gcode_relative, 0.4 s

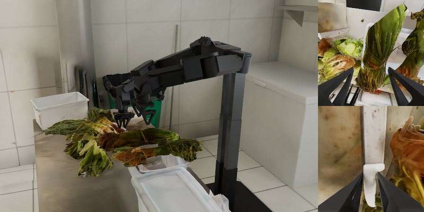R 572 -108 29, 13 19 -97, 92 33 19, 34. L 575 342 259, -5 -13 -99, -17 98 -12, 84. Camera 987 1685 833, -32 -88 -34, -94 34 0

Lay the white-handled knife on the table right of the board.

T1 G91 G1 X-30.3 Y-10.0 Z34.4 A-0.2 B0.7 C-6.2 S0.0
T2 G91 G1 X-19.5 Y-19.3 Z0.7 A0.4 B1.6 C11.3 S89.2
